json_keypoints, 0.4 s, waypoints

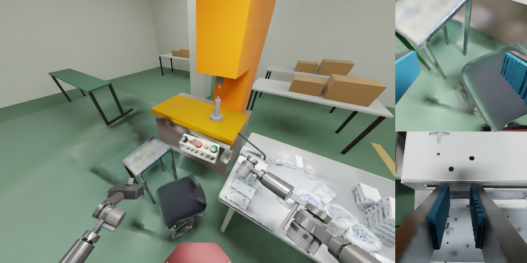R 549 -345 135, 44 -32 -84, -60 -80 0, 19. L 455 369 119, 73 -1 -68, -3 -100 -1, 74. Base. Head 0 39. Camera 56 2 857, 77 0 -63, 0 -100 0
{"right": {"points": [497.0, -306.7, 236.2, 560.7, -329.8, 135.4, 537.7, -360.6, 135.3]}, "left": {"points": [366.7, 370.5, 201.1, 453.3, 322.3, 118.8, 455.8, 416.2, 120.0]}, "base": [0.0, 0.0, 0.000], "head": [0.000, 0.684]}

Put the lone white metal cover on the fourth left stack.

{"right": {"points": [497.3, -306.8, 226.4, 555.7, -337.3, 125.6, 543.7, -353.3, 125.5]}, "base": [-0.2, -0.2, -0.001]}
